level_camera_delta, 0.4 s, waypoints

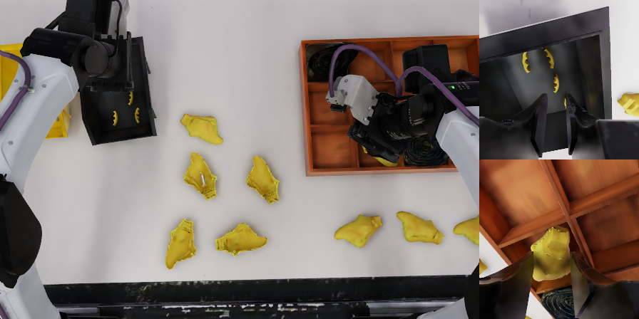R 247 807 195, -34 94 9, 40 6 91, 41. L -218 803 303, 8 94 33, 100 -7 -5, 21. Camera 863, 0 98 19, 100 0 0

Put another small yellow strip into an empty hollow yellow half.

R501502503498501499459 L504513499496501498501
